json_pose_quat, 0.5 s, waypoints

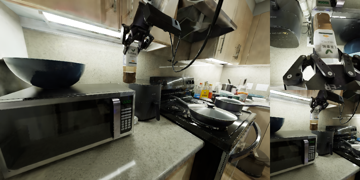R 640 241 465, 68 4 -73, -6 100 -1, 56. Camera 265 422 383, 85 -48 -21, -48 -87 5
{"arm": {"position": [0.640, 0.241, 0.465], "rotation": [0.367, -0.031, 0.930, 0.009], "gripper": 0.056}}

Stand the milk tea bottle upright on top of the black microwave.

{"arm": {"position": [0.694, 0.282, 0.456], "rotation": [0.349, -0.043, 0.936, 0.017], "gripper": 0.017}}
